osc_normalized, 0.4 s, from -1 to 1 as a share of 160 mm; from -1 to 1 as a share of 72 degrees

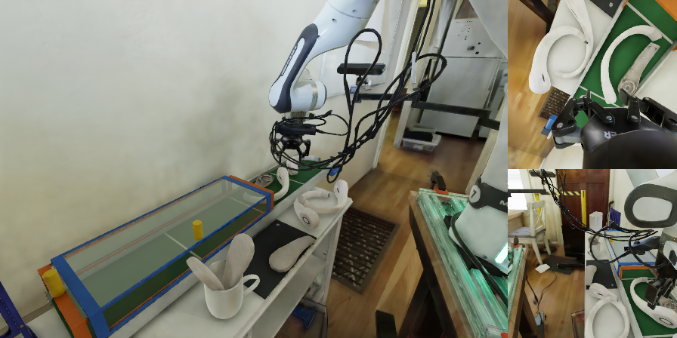R 509 -311 129, 1 1 -100, 97 23 1, 70. Camera 318 571 514, 33 -85 -42, -93 -36 0

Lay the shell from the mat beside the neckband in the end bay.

[-0.183, 0.645, 0.003, -0.005, 0.016, -0.193, -0.61]
